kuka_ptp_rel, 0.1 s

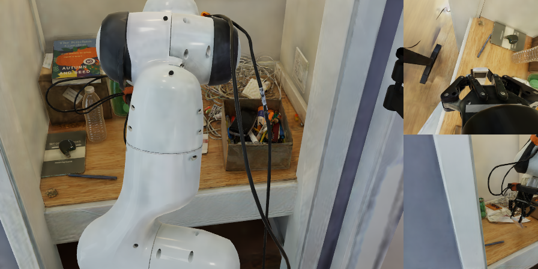R joints -15 22 14 -120 28 135 45, 572 69 127, -2 43 -90, 92 36 15, 43. Camera -445 -40 961, 78 -5 -62, -7 -100 0

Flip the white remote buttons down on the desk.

PTP_REL {A1 -1.42, A2 0.27, A3 0.27, A4 0.16, A5 2.96, A6 -1.10, A7 0.00}
GRIP(2.9)
